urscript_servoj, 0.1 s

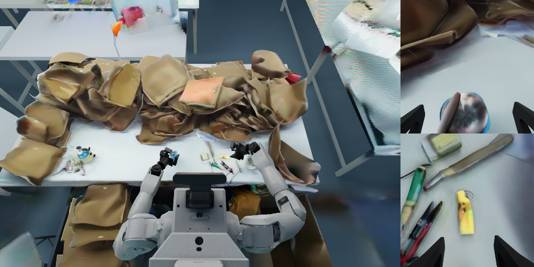R joints -16 -44 30 86 -3 -20 60, 572 -227 88, 18 61 -77, 96 -27 1, 49. L joints -9 26 -11 -102 17 22 13, 566 198 100, 80 -40 -44, -45 -89 0, 87. Camera -84 -6 1497, 50 1 -86, 1 -100 0
servoj([-0.2826, -0.7599, 0.5202, 1.5032, -0.0528, -0.3455, 1.0526]) # right
rq_move(117) # right
servoj([-0.1619, 0.4548, -0.1967, -1.7718, 0.3041, 0.3872, 0.2193]) # left
rq_move(9) # left

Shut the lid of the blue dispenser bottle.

servoj([-0.2788, -0.7569, 0.5201, 1.4997, -0.0523, -0.3481, 1.0462]) # right
rq_move(113) # right
servoj([-0.1639, 0.4537, -0.1932, -1.7783, 0.2999, 0.3849, 0.2096]) # left
rq_move(7) # left
